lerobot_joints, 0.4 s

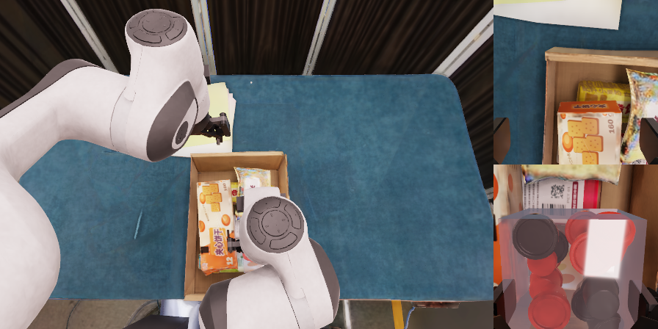R joints 14 -23 23 -159 13 137 -28, 299 -38 186, -1 0 -100, 14 -99 0, 75. L joints -10 -3 -5 -126 0 123 -69, 502 115 271, -1 0 -100, 16 -99 -1, 85. Camera 248 -4 876, 33 1 -94, 7 -100 1
{"right_j1.pos": 13.8, "right_j2.pos": -22.8, "right_j3.pos": 22.9, "right_j4.pos": -159.4, "right_j5.pos": 13.5, "right_j6.pos": 137.2, "right_j7.pos": -28.0, "right_grip.pos": 88, "left_j1.pos": -9.6, "left_j2.pos": -2.8, "left_j3.pos": -5.4, "left_j4.pos": -126.1, "left_j5.pos": -0.4, "left_j6.pos": 123.0, "left_j7.pos": -68.9, "left_grip.pos": 100}

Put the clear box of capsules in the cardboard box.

{"right_j1.pos": 13.3, "right_j2.pos": -19.3, "right_j3.pos": 23.9, "right_j4.pos": -160.4, "right_j5.pos": 12.8, "right_j6.pos": 141.9, "right_j7.pos": -27.2, "right_grip.pos": 71, "left_j1.pos": -9.6, "left_j2.pos": -2.8, "left_j3.pos": -5.4, "left_j4.pos": -126.1, "left_j5.pos": -0.4, "left_j6.pos": 123.0, "left_j7.pos": -68.9, "left_grip.pos": 99}
